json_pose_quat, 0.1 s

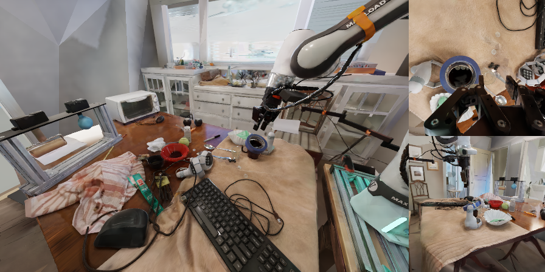R 439 -40 221, 17 13 -98, 56 80 20, 40. Camera 360 544 498, 46 -73 -51, -85 -52 -2
{"arm": {"position": [0.439, -0.040, 0.221], "rotation": [0.064, 0.300, 0.948, 0.087], "gripper": 0.040}}

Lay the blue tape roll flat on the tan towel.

{"arm": {"position": [0.458, -0.058, 0.198], "rotation": [0.071, 0.364, 0.926, 0.070]}}
